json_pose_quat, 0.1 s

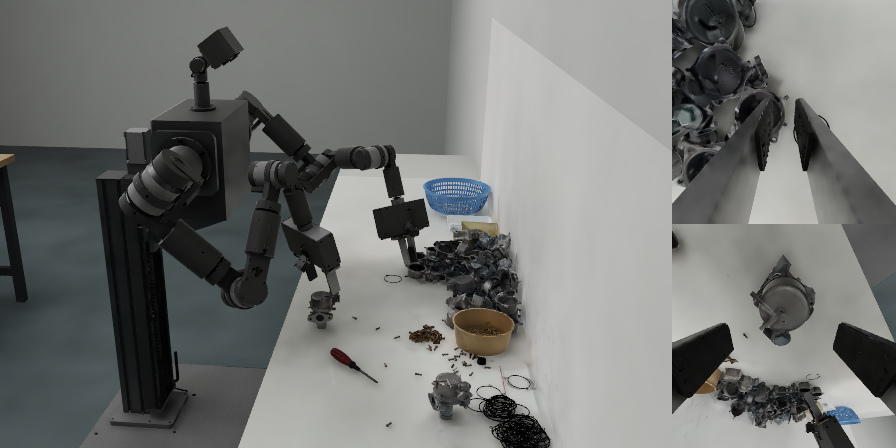R 330 -196 124, 23 21 -95, -67 74 1, 86. L 540 114 63, 25 -29 -93, -75 -67 1, 17. Camera 527 -1775 853, -10 93 -34, 99 10 0
{"right": {"position": [0.330, -0.196, 0.124], "rotation": [0.146, -0.353, 0.922, 0.060], "gripper": 0.086}, "left": {"position": [0.540, 0.114, 0.063], "rotation": [0.082, 0.896, -0.401, 0.175], "gripper": 0.017}}

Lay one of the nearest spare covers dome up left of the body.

{"right": {"position": [0.330, -0.198, 0.122], "rotation": [0.145, -0.353, 0.923, 0.058]}, "left": {"position": [0.540, 0.115, 0.060], "rotation": [0.080, 0.896, -0.400, 0.175], "gripper": 0.015}}
